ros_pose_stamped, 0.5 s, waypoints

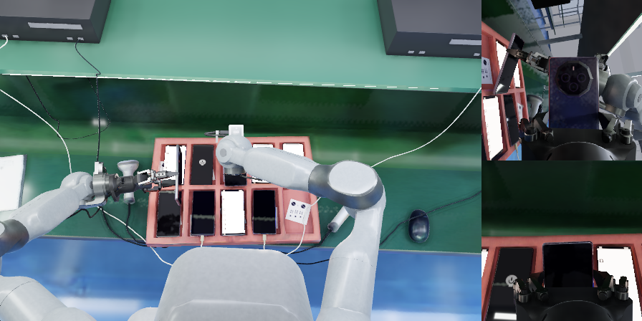R 659 -11 112, 49 4 -87, 7 -100 0, 78. L 491 150 248, 19 -98 1, -15 -2 99, 78. Camera -6 -39 1314, 47 0 -88, 4 -100 1
right_pose: {position: {x: 0.6585, y: -0.0107, z: 0.1121}, orientation: {x: -0.967, y: -0.033, z: -0.251, w: 0.010}}
right_gripper: {position: 0.0775}
left_pose: {position: {x: 0.4912, y: 0.1497, z: 0.2479}, orientation: {x: 0.704, y: 0.013, z: 0.123, w: 0.699}}
left_gripper: {position: 0.0777}

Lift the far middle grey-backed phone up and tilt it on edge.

right_pose: {position: {x: 0.6603, y: -0.0031, z: 0.1136}, orientation: {x: -0.965, y: -0.033, z: -0.260, w: 0.009}}
right_gripper: {position: 0.0366}
left_pose: {position: {x: 0.4944, y: 0.1514, z: 0.2540}, orientation: {x: 0.689, y: 0.007, z: 0.127, w: 0.713}}
left_gripper: {position: 0.0369}
